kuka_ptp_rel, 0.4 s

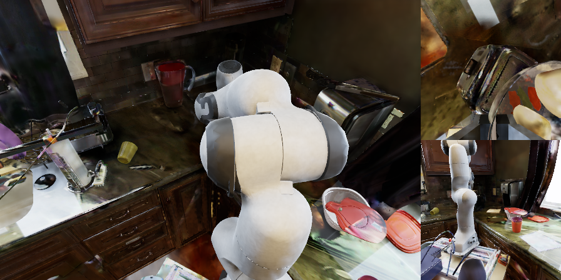R joints -32 -1 60 -128 -9 147 -36, 521 274 250, 34 8 -94, 84 42 34, 4. Camera -190 21 846, 64 30 -70, 43 -90 1

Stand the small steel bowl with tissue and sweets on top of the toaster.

PTP_REL {A1 0.48, A2 2.23, A3 -0.28, A4 -0.11, A5 -4.03, A6 0.67, A7 3.12}
GRIP(0.0)
